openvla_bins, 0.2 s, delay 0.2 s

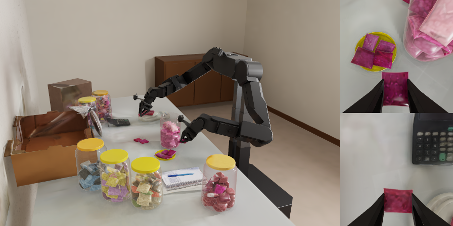R -196 6 2074, -49 86 16, -27 -32 91, 39. L 72 149 1693, -58 65 49, 37 -32 87, 33. Camera 809, 0 -94 -34

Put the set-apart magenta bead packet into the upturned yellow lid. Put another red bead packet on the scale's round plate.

136 112 165 128 152 136 72 101 132 128 129 138 133 56
